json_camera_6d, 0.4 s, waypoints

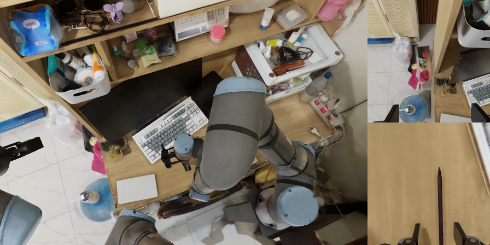R 0 184 1184, 0 36 93, -30 -89 34, 45. L -406 64 600, -16 -10 98, 94 -33 12, 87. Camera 1202, 0 -37 -93
{"right": {"position": [0.000, 0.184, 1.184], "rotation": [-0.953, 0.284, -0.108, -0.303, -0.889, 0.343], "gripper": 0.045}, "left": {"position": [-0.406, 0.064, 0.600], "rotation": [-0.310, -0.939, -0.150, 0.937, -0.328, 0.117], "gripper": 0.087}}

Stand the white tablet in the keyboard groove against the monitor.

{"right": {"position": [-0.012, 0.189, 1.152], "rotation": [-0.980, 0.188, -0.070, -0.200, -0.914, 0.353], "gripper": 0.062}, "left": {"position": [-0.406, 0.064, 0.600], "rotation": [-0.310, -0.939, -0.150, 0.937, -0.328, 0.117], "gripper": 0.087}}
